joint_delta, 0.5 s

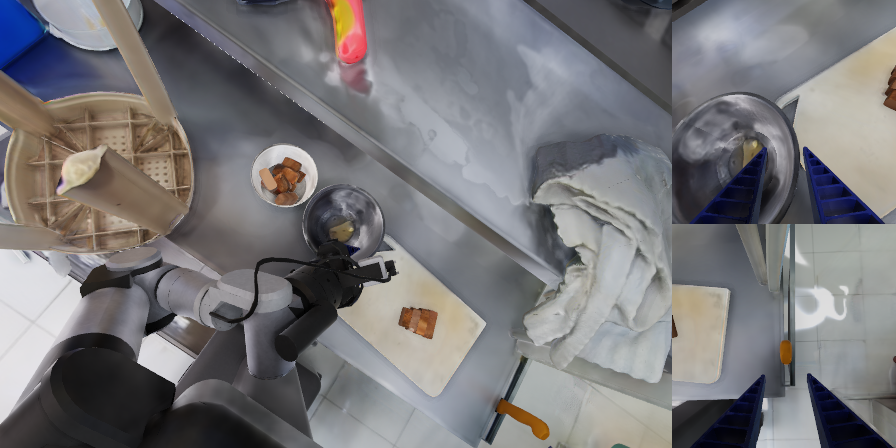R joints 104 -76 -94 -131 71 -43 94, 247 -460 191, 45 0 -89, 0 -100 0, 44. L joints -21 27 -40 -145 3 92 70, 345 32 107, 67 -34 -66, -57 -80 -17, 38. Camera 213 147 760, 24 -5 -97, 56 -81 18

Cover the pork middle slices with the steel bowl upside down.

R478543503487469496465501 L500500500500500500500499
